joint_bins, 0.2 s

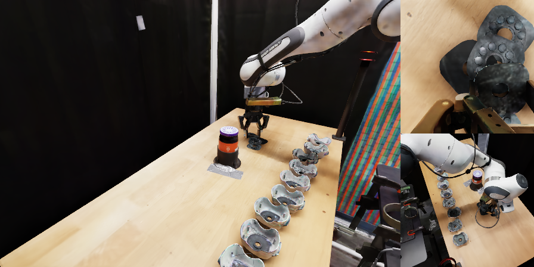R joints -3 53 -13 -78 22 116 22, 661 -118 21, -19 19 -96, 73 68 0, 53. Camera 338 646 442, 57 -68 -46, -77 -64 0

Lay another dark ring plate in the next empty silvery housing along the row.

129 121 127 125 126 126 125 116
